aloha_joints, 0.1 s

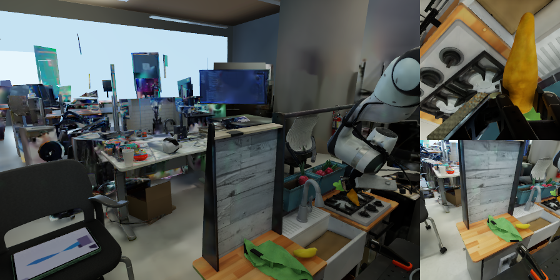R joints -20 53 -12 -98 65 174 -48, 576 -434 152, 35 -26 -90, 64 77 3, 26. Camera 115 603 636, 81 -53 -25, -54 -84 0
[-0.346, 0.927, -0.214, -1.716, 1.137, 3.045, -0.844, 0.31]

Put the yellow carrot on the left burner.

[-0.230, 1.139, -0.429, -1.483, 1.036, 2.941, -0.450, 0.00]
